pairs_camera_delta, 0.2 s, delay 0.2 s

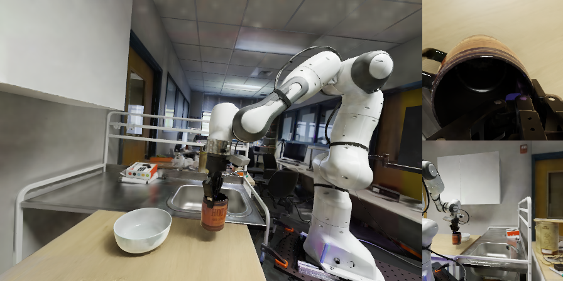R 0 216 525, -14 99 -6, -41 -11 -91, 8. Camera 383, 9 -99 -5

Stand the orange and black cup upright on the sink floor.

position x=+1 y=-4 z=+60 rotation rx=+0.5 ry=-6.4 rz=-0.2 grip=-8
